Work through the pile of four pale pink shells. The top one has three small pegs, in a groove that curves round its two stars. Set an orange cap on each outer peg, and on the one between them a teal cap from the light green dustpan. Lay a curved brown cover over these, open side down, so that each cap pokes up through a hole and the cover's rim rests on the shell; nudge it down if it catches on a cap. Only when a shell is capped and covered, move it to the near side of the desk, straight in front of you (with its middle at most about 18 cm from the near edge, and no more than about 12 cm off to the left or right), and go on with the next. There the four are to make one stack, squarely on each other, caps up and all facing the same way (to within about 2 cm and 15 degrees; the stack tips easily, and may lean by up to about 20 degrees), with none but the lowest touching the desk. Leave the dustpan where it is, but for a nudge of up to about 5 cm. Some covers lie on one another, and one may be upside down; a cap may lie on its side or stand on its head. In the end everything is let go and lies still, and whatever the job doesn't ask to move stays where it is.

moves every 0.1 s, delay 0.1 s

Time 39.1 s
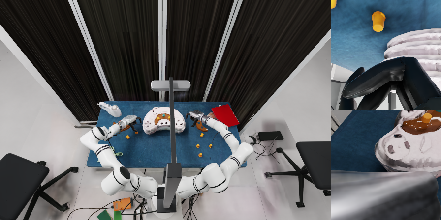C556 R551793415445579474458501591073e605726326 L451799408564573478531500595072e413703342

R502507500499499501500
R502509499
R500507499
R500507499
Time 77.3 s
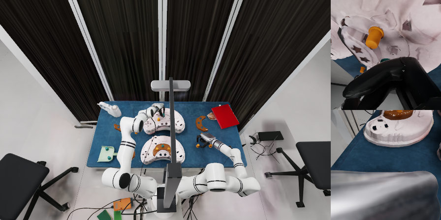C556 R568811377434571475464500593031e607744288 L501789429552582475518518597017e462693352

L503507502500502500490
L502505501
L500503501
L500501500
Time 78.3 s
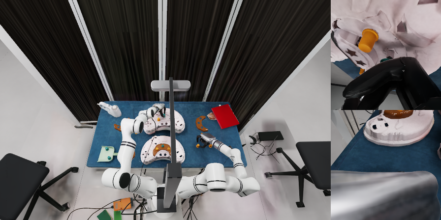C556 R569813377434571475464500593031e607744288 L502791430552582474520518596017e462697353

R498512501 L499506500
R498511501 L499504500
R498510500 L499503500
R498506500500500501494 L500501501500500500518
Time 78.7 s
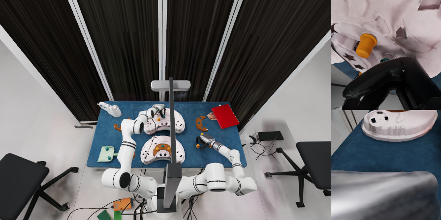C556 R568818377434571475464500593031e604747289 L501793430551582474520518596017e462699353

R499503501500500501494 L500500500500500500518
R499501501500500500476 L500500500500500500513
R499500500500500500477 L500500500500500500505
L499487500500501500500
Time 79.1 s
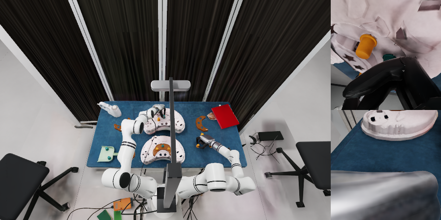C556 R568818378434570475464499593016e604748289 L501794430551582474520518596023e461697353

L499476499501503500500
R499494500 L490473492502506500508
R499487501 L482478482502509500508
R500484502 L478481479501509499506
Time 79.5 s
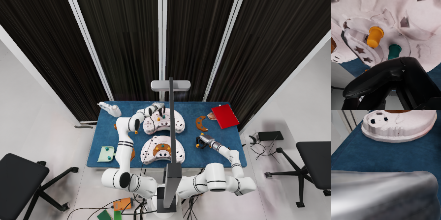C556 R567816378433570475464499593016e605746289 L497785426547583471529517594027e452691352

R493484507 L478487477502509498510
R486482512 L475494476502509498510
R481480515 L474499474501508499506
R488487511 L482498483501505499500
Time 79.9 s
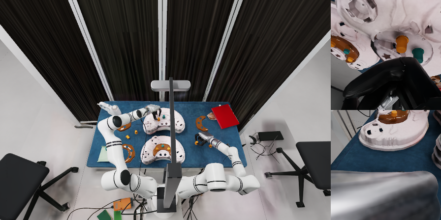C556 R563808382433569475465500594016e608742291 L487783416543584467542514590033e432688349

R486489513 L483498482501506499510
R481488517501501500490 L478498478502509500510
R476485520 L473499474501510499507
R484490513 L482499482501506499500
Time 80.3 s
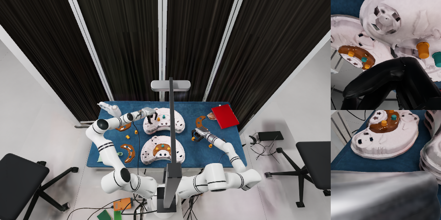C556 R555803388432569476466499594016e611738298 L478782408538585464553512584038e418690343

R484490514 L482499482501506499509
R480488517 L479498477502509500509
R476485520 L473500474501509499507
R484490514 L483499482501506499505
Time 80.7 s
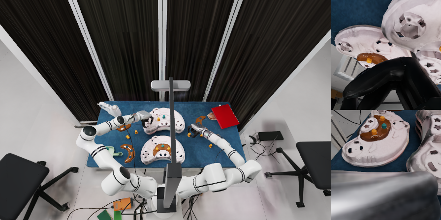C556 R548799394432569476466499594016e612731308 L470782399533586462563510577044e405694335

R484491514 L483499482501506499509
R480490517501501499490 L479498477502509500509
R476488521 L473500474501509500507
R484492514 L482499482501506500505
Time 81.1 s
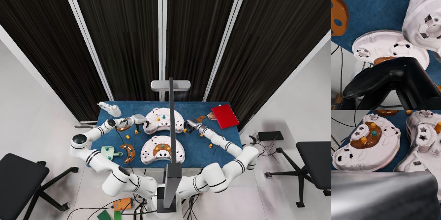C556 R540795401432570477467498594016e610721321 L461782391528587460571509570049e397698326

R484493515 L482499483501506499509
R481494519 L478498478502509500509
R475491522 L473500474501509500507
R483494515 L481499482501507500505
